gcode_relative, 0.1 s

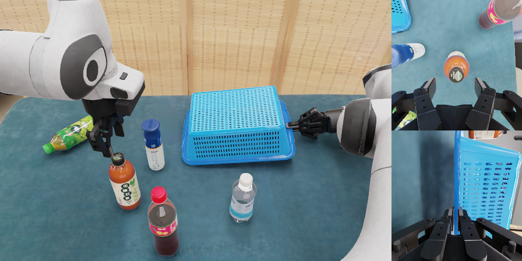R 661 -294 58, 2 97 -24, -3 24 97, 6. L 395 192 246, 0 0 -100, -99 15 0, 59. Camera -81 -26 756, 71 5 -70, 5 -100 -1

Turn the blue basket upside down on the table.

T1 G91 G1 X0.1 Y0.1 Z-0.9 A0.0 B0.0 C0.0 S0.0
